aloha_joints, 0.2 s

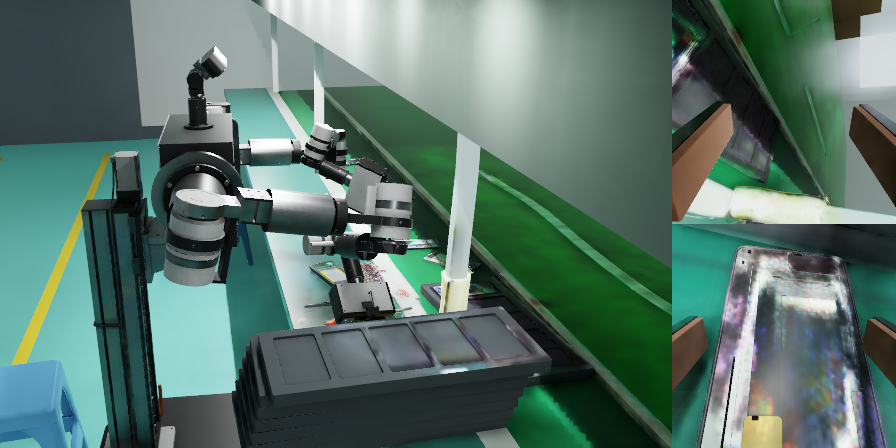R joints -12 100 -21 -91 -96 -124 -2, 382 -304 26, 12 -79 -61, -96 -24 13, 74. L joints 2 84 -6 -112 159 -82 19, 531 44 250, 84 -43 -34, 22 -30 93, 55. Camera 84 -1769 878, 13 93 -34, 99 -14 0
[0.040, 1.460, -0.102, -1.962, 2.774, -1.423, 0.339, 0.74, -0.206, 1.746, -0.362, -1.585, -1.682, -2.168, -0.028, 1.00]

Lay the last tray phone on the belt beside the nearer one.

[0.040, 1.460, -0.102, -1.962, 2.774, -1.423, 0.339, 0.75, -0.221, 1.741, -0.351, -1.584, -1.700, -2.182, -0.031, 1.00]
